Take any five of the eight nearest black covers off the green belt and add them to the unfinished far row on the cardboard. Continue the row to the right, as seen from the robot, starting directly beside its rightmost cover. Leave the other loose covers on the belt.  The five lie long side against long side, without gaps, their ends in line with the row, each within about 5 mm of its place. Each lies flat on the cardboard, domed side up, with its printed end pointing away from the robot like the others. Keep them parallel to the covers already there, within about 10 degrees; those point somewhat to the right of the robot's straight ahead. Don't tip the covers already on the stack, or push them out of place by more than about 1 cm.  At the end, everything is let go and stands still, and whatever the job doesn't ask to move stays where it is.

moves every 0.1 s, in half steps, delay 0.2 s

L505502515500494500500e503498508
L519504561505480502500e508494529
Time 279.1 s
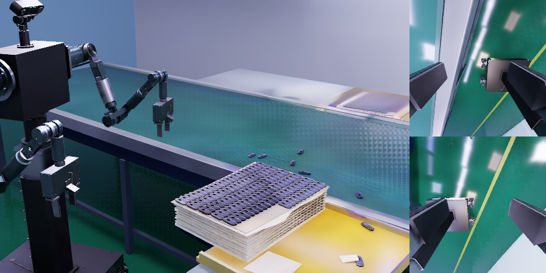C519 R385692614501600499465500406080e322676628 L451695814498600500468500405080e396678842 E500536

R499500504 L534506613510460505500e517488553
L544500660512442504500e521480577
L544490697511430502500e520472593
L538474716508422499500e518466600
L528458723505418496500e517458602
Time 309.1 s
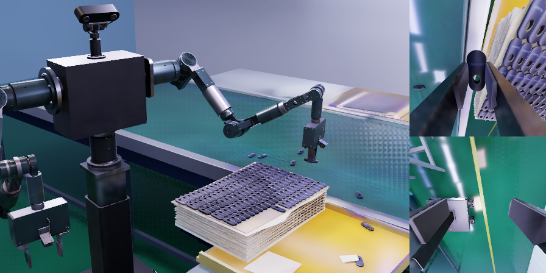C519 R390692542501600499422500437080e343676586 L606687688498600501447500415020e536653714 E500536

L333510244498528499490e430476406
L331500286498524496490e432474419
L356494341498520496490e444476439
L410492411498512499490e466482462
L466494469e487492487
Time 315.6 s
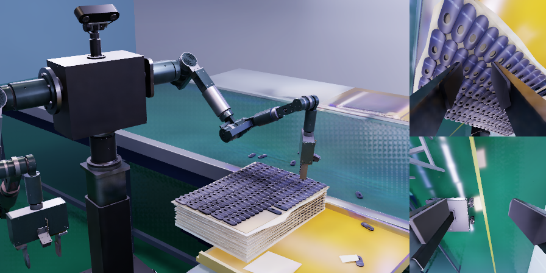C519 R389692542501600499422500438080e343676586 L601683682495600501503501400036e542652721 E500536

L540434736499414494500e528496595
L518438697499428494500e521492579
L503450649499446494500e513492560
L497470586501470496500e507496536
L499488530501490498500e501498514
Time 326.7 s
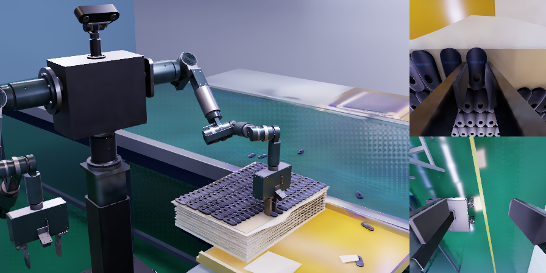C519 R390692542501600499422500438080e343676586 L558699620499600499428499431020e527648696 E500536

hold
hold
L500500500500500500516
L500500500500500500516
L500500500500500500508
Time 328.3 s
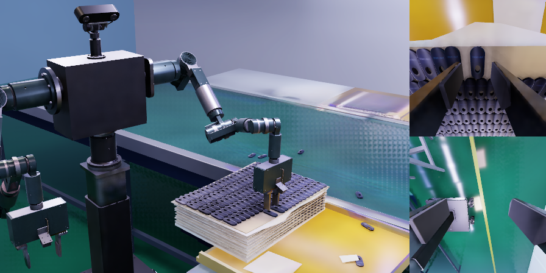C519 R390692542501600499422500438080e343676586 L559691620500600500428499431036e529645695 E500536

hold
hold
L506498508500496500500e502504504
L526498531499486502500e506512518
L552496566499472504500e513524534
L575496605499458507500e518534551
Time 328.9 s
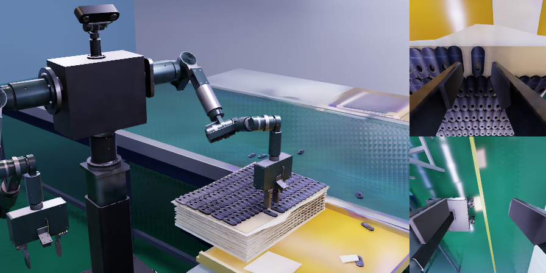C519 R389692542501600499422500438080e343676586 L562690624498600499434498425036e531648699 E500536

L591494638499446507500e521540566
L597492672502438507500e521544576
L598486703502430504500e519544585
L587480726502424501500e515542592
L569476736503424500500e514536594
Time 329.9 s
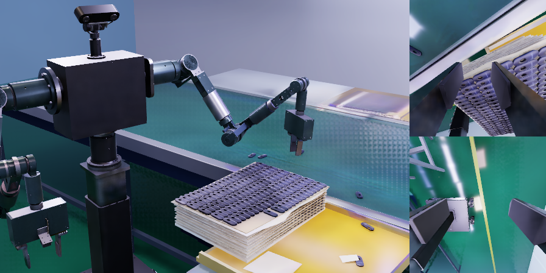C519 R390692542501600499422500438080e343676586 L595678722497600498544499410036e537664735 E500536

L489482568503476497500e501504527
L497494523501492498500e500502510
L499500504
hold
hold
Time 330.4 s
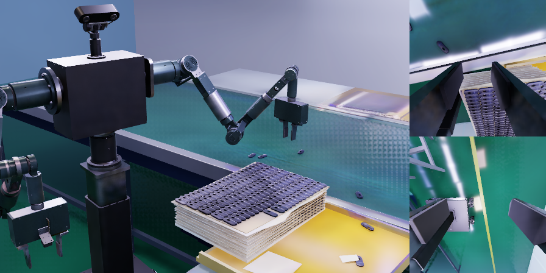C519 R390692542501600499422500438080e343676586 L593674740501600500562499421036e536666744 E500536

hold
L500510503497496500500e493506496
L500542516491484498500e472522490
L496582536490468497500e444540483
L480614559490456500500e422550475
L457638584494450501500e406552472
L431646604502448504500e399548475
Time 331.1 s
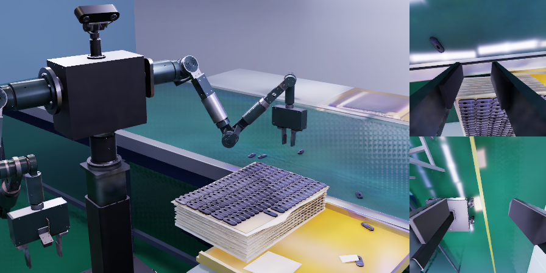C519 R390692542501600499422500438080e343676586 L593690748504600493577493437036e527672741 E500536

L411634608506452508500e405538477
L410606594508464509500e424526482
L438564557506480508500e453514488
L472524521503492503500e481504495
L495504503
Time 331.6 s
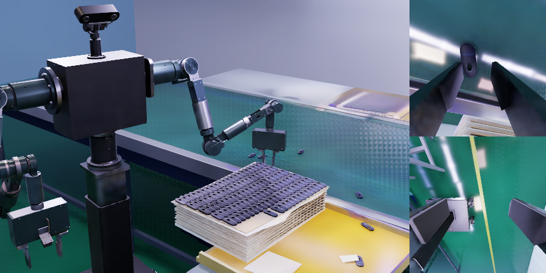C519 R390692542501600499422500438080e343676586 L573720772500600500595500470036e507681735 E500536

hold
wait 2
L503502497
L504504495500498500500
L504506495499496502500
L503504497
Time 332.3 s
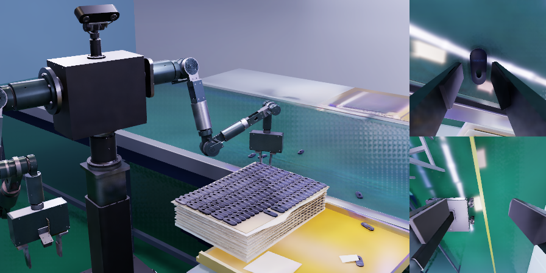C519 R390692542501600499422500438080e343676586 L574721772500600500596499471036e505682735 E500536

L501502498
L500504500
L500506500
L500504500
L500504500e500496487
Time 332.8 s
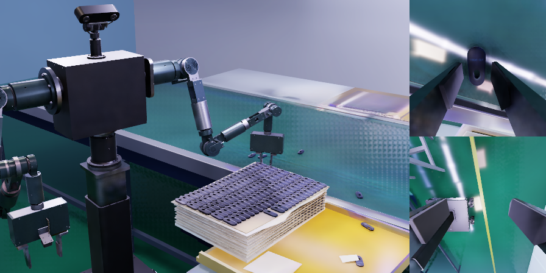C519 R390692542501600499422500438080e343676586 L574722772500600499596500471036e505682734 E500536

L500504500e501496486
L500504497
L500504500
L500504500
L500504500
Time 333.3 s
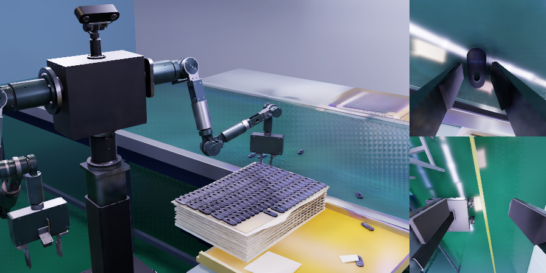C519 R390692542501600499422500438080e343676586 L574723772500600499596500472036e505681733 E500536

L500504500
L500504500
L500504500
hold
hold
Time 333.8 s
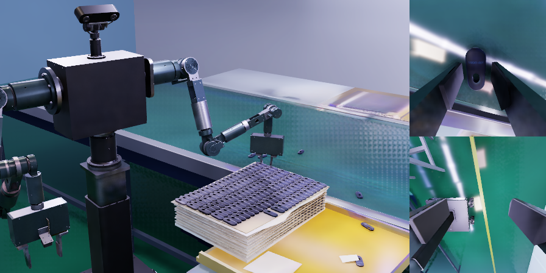C519 R390692542501600499422500438080e343676586 L574724772500600500596500472036e505681733 E500536

hold
hold
L500502500500500500465
L500500500500500500465
L497502503500502500481
L499500502500500500481
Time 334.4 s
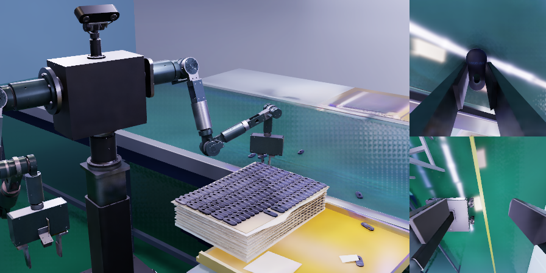C519 R390692542501600499422500438080e343676586 L574724772500600500596500473020e505681732 E500536

L500500500500500500481
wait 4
L513484477500510500490e512494492
L547436430497532500490e548474472
L578374386494554501490e592446454
L589324369496566499490e614422446
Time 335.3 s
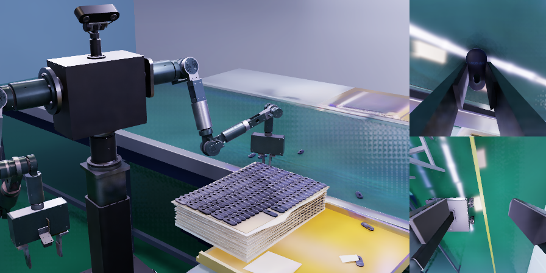C519 R390692542501600499422500437080e343676586 L577719765498600498592501462020e511677730 E500536

L577304384501564496490e612408449
L553320414502552494490e591412458
L528382453502530494490e556440476
L511450483501510496490e523474491
L505490497
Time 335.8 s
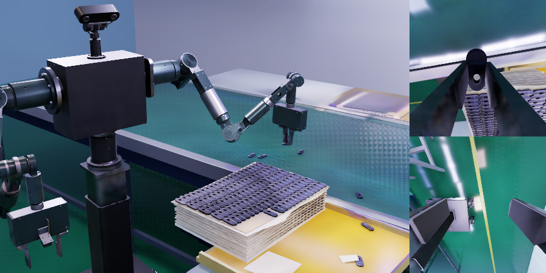C519 R390692542501600499422500438080e343676586 L593676740501600500562499422020e532661719 E500536

hold
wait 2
L504502488500506500490e500498497
L516506451500518500490e496496489
L528510402503536500490e491494477
L532516353501552498490e487492466
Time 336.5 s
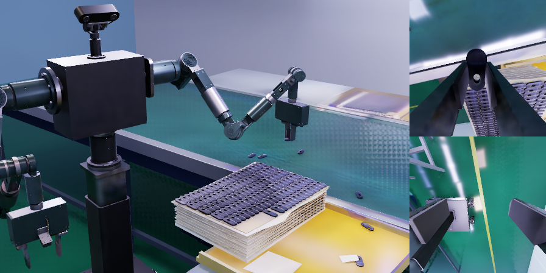C519 R390692542501600499422500438080e343676586 L595675735501600500557499418020e533658716 E500536

L522522309501564498490e481488456
L499526277501572498490e477486450
L468528249500578500490e472482443
L434530246500578500490e469478441
L400532253500578500490e466476441
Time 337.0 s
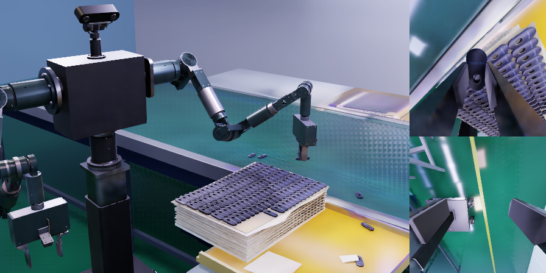C519 R390692542501600499422500437080e343676586 L595683675502600499492499400020e527654704 E500536

L377534278502572501490e465476445
L365532309502564501490e463474447
L368530348502554501490e466476454
L380526384503544503490e472478462
L408518422503532500490e479482472
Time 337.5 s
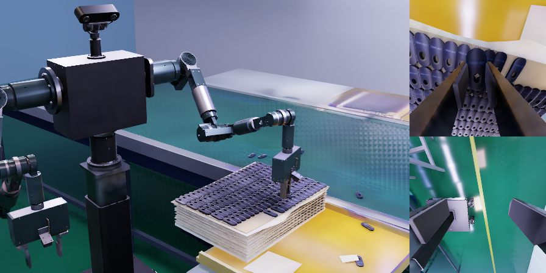C519 R390692541501600499422500438080e343676586 L566691626500600498440499420020e520649692 E500536

L449508458501518498490e487490484
L481504485502506501490e495494493
L497500497
hold
hold
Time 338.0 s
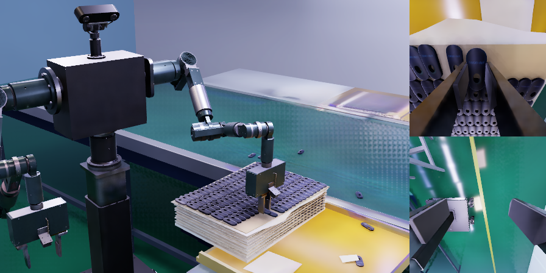C519 R390692542501600499422500438080e343676586 L552693615500600500428499430020e516646687 E500536

hold
L500506497
L501512496
L499512494
L498510496e521500512
L500506497e527500514
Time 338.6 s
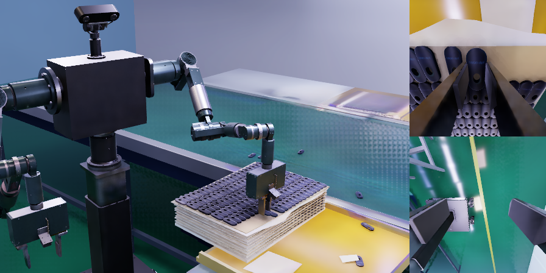C519 R390692542501600499422500438080e343676586 L553695614499600500428499430020e517646687 E500536

L507506503
L502508501
L500508500
L500508500e518502512
L500508500e523500513
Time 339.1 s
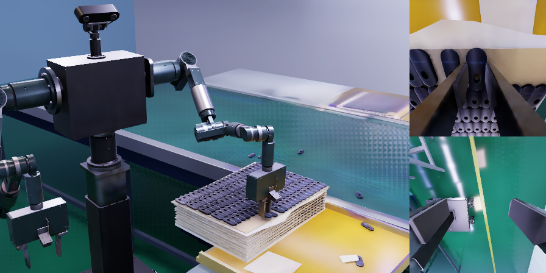C519 R390692542501600499422500438080e343676586 L552697613499600499428499431020e520646689 E500536

L503506503
L500504500
hold
L500502503
L502500504e520500514
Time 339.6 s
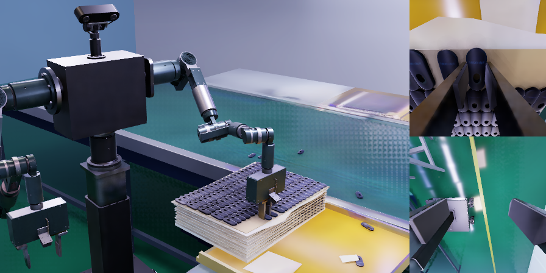C519 R390692542501600499422500438080e343676586 L553698613499600500428499431020e523646691 E500536

L503500503e523498513
L509500505
L505500504
L502500504
L502502504
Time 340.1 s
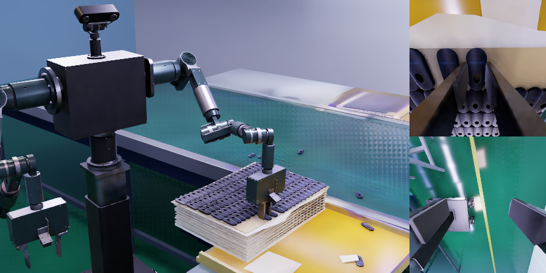C519 R390692542501600499422500438080e343676586 L553699614499600499428499431020e525646692 E500536

L503502503e515498510
L503500503e517498511
L506500505
L503500503
hold
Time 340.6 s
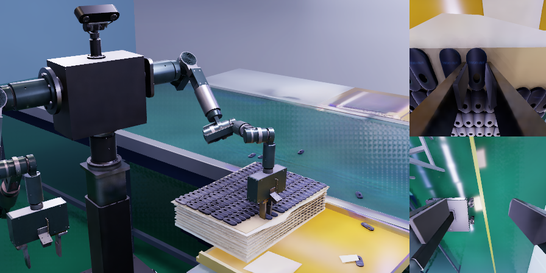C519 R390692542501600499422500438080e343676586 L554699615499600500428499431020e527645694 E500536

hold
hold
L500500500500502500516
L500500500500502500516
L500500500498500499508
hold
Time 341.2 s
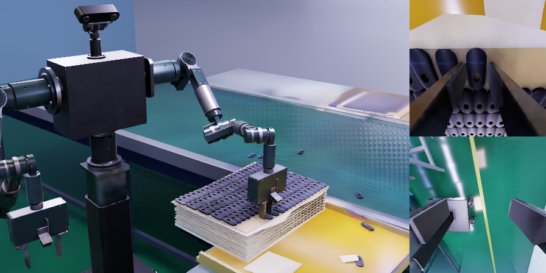C519 R390692542501600499422500438080e343676586 L554699615499600500428499431036e527646694 E500536

hold
hold
L500486500
L500474500
L501472498
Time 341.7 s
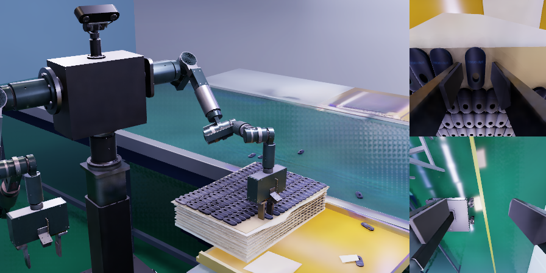C519 R390692542501600499422500438080e343676586 L554698615499600499428499431036e527646694 E500536

L501472498
L498472499
L498474499
L501488498e512488502
L501496498e510492503
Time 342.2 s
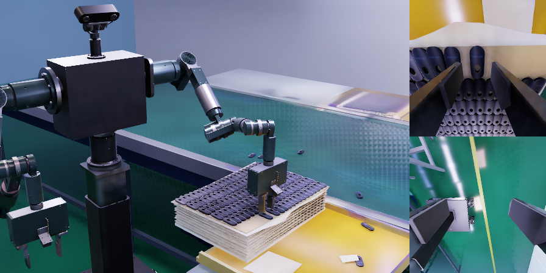C519 R390692542501600499422500438080e343676586 L554691615500600499428499431036e528644693 E500536

hold
hold
hold
L506500505e502500501
L522498520500494503500e505508509
L544496544499488504500e511516522
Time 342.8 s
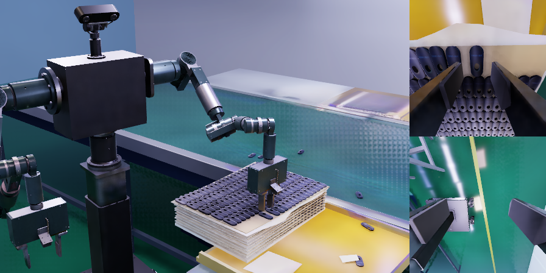C519 R390692542501600499422500438080e343676586 L555690616499600499428499430036e530644696 E500536

L565496569499484504500e515526535
L584496594499478504500e519532546
L596494619498472506500e520536558
L605494650499468504500e519540565
L608492675499464502500e517540571
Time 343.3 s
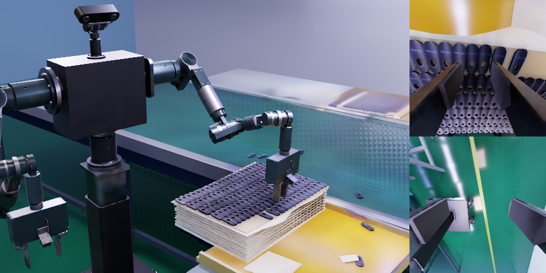C519 R389692542501600499422500438080e343676586 L573689637495600498441495419036e533650704 E500536

L600488700499458502500e515538577
L587486720502454501500e513536580
L567482732503452500500e510532580
L544476734504452498500e507528578
L521472725503454497500e504522575
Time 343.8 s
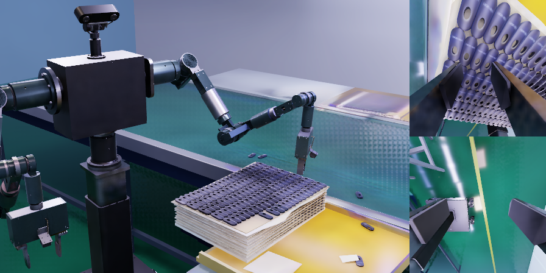C519 R389692542501600499422500438080e343676586 L599684698496600497481496402036e537660725 E500536

L498470709503456497500e502520571
L484470688503458497500e501514562
L474470659504462495500e498510553
L470476623503470497500e497508542
L475482588503480497500e499504530
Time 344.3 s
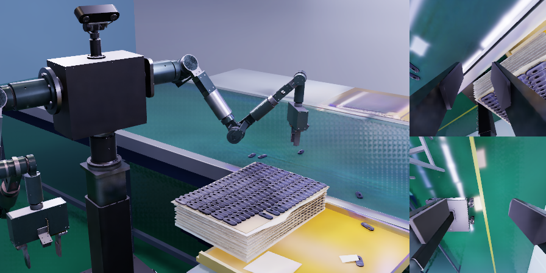C519 R390692542501600499422500438080e343676586 L597677748499600499520499402036e538664741 E500536

L482488550501488498500e498502519
L493494518e499500507
L499498504
hold
hold
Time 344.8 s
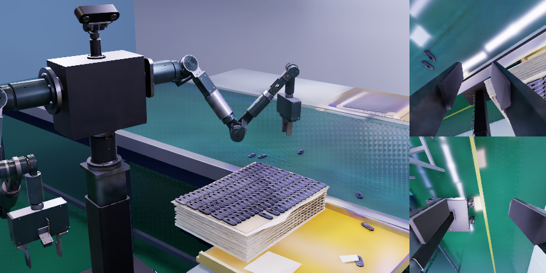C519 R390692542501600499422500438080e343676586 L593675758500600500527500404036e537665746 E500536

hold
L501506508498498499500e497502500
L504524527497492497500e490508502
L504548552496484499500e481516505
L499570577496478499500e474520507
L489588599496472499500e468526507
L474598611496470499500e465526508
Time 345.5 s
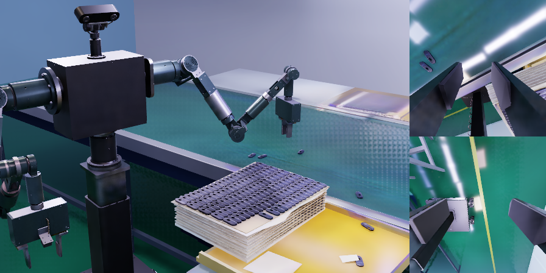C519 R390692542501600499422500438080e343676586 L594687772503600497540496409036e533669747 E500536

L455604618499470502500e464526507
L440606621500472503500e462524505
L427602611502474504500e465522505
L427588593505478504500e469520503
L436566569505484504500e476514501
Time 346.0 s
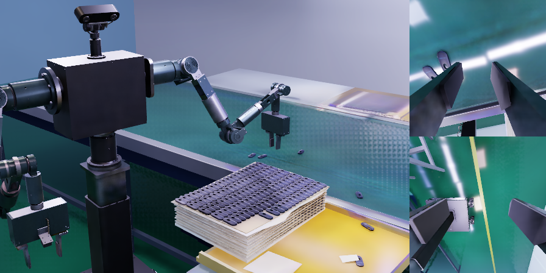C519 R390692542501600499422500438080e343676586 L583711800503600497561496421036e526674748 E500536

L459538541502490504500e487508503
L483514515e496502502
L496502502
hold
hold
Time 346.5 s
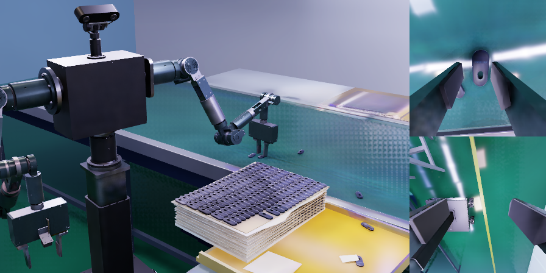C519 R390692542501600499422500438080e343676586 L574721810501600499567499426036e522677749 E500536

hold
L500502497
L501502493500504500500
L501502493
L499502494500504500500
L499502494
L500502497
L500504500
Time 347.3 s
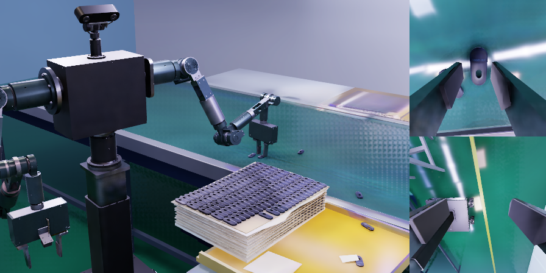C519 R390692542501600499422500438080e343676586 L573722808500600500565499424036e521677748 E500536

L500504500
L500504500
L500504500
L500506500
L499504502
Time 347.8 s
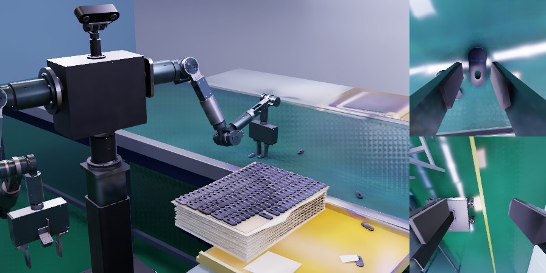C519 R390692542501600499422500438080e343676586 L574722808501600500565499424036e521677748 E500536

L499504502
L500504500
L498504499
L498504499
L500506500
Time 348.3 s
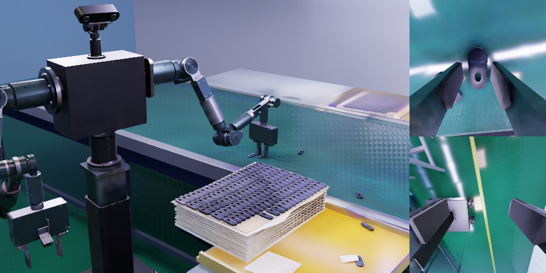C519 R390692542501600499422500438080e343676586 L574724808500600500565500424036e520677748 E500536

L500504500
hold
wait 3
L500500500500500500465
L500500500500500500465
L500502500500500500481
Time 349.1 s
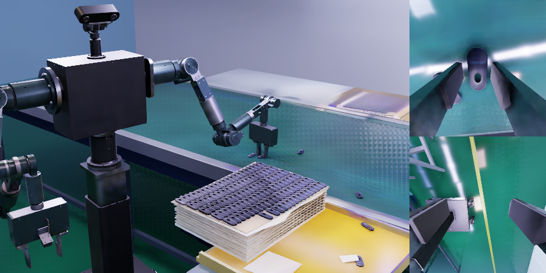C519 R390692542501600499422500438080e343676586 L573724809500600500565500424020e521677747 E500536

L500502500500500500481
L500500500500500500481
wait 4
L512476482500504500490e513492490
L535414441500518503490e545470467
L556342404500528503490e578440445
L556302391500528497490e590420437
L537310404499522494490e580418444
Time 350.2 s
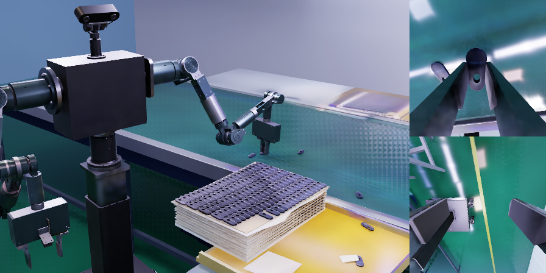C519 R390692542501600499422500437080e343676586 L579707797497600500555501417020e527672742 E500536

L518374440498512493490e552442465
L509448476498504496490e521474486
L503490497
hold
hold
